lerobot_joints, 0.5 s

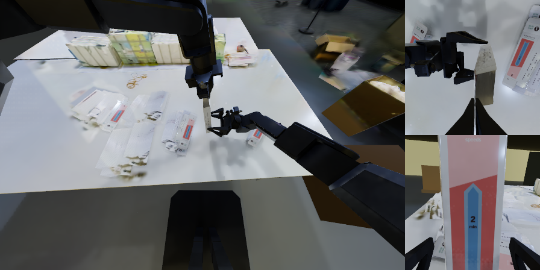R joints -38 22 55 -59 -12 56 -45, 539 -7 131, -1 99 14, 100 0 6, 79. L joints 100 -17 -99 98 -21 -68 30, 531 7 291, 1 -20 -98, 0 98 -20, 1. Torso joints 20. Base. Camera 217 25 555, 50 0 -86, 0 -100 0
{"right_j1.pos": -38.2, "right_j2.pos": 22.5, "right_j3.pos": 55.4, "right_j4.pos": -58.7, "right_j5.pos": -11.6, "right_j6.pos": 55.8, "right_j7.pos": -45.0, "right_grip.pos": 79, "left_j1.pos": 99.9, "left_j2.pos": -16.8, "left_j3.pos": -99.2, "left_j4.pos": 97.6, "left_j5.pos": -21.1, "left_j6.pos": -68.3, "left_j7.pos": 29.6, "left_grip.pos": 1, "t1.pos": 19.6, "forward.pos": 0.0, "left.pos": 0.0, "turn_left.pos": 0.0}

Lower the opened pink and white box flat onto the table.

{"right_j1.pos": -38.3, "right_j2.pos": 22.4, "right_j3.pos": 55.5, "right_j4.pos": -58.5, "right_j5.pos": -11.5, "right_j6.pos": 55.9, "right_j7.pos": -45.1, "right_grip.pos": 35, "left_j1.pos": 99.9, "left_j2.pos": -16.8, "left_j3.pos": -99.2, "left_j4.pos": 97.6, "left_j5.pos": -21.1, "left_j6.pos": -68.3, "left_j7.pos": 29.6, "left_grip.pos": 0, "t1.pos": 19.6, "forward.pos": 0.0, "left.pos": 0.0, "turn_left.pos": 0.0}
